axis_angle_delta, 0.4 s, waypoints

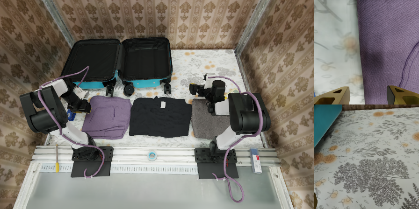R 383 -259 91, 89 24 -39, 21 -97 -13, 93. L 226 395 40, -1 -5 -100, -4 -100 5, 34. Camera -189 -40 855, 50 3 -87, 2 -100 -2

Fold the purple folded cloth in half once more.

right position: 0.0 0.0 0.0
left position: 0.0 0.0 -2.4; rotation: -0.65 0.76 0.05 0.3; gripper: 3.3
